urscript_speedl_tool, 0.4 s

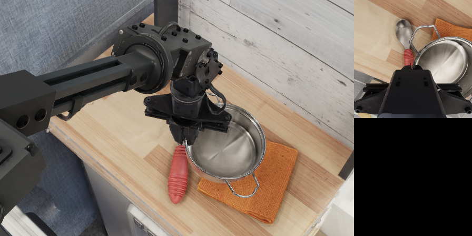R 12 518 307, 1 100 2, 97 -1 -25, 6. Camera 595, 0 84 54, 100 0 0

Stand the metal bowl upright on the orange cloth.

speedl(in_tool([-0.002, 0.064, 0.046, 0.00, 0.02, 0.00]), a=5)
rq_move(255)
